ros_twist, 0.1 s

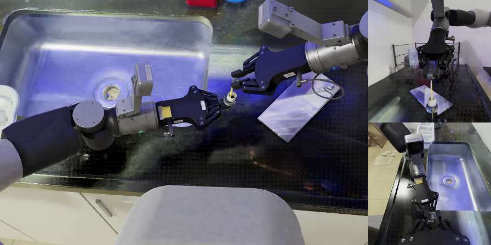R 426 -33 164, 5 81 -58, 100 -8 -2, 15. L 424 -11 80, 20 -98 -8, -98 -20 0, 2. Camera -3 7 858, 44 7 -89, 2 -100 -7

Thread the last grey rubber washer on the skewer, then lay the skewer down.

right_twist: {linear: {x: 0.002, y: 0.007, z: -0.007}, angular: {x: 0.00, y: 0.00, z: 0.00}}
right_gripper: {position: 0.000}
left_twist: {linear: {x: 0.000, y: 0.000, z: 0.000}, angular: {x: 0.00, y: 0.00, z: 0.00}}
left_gripper: {position: 0.000}
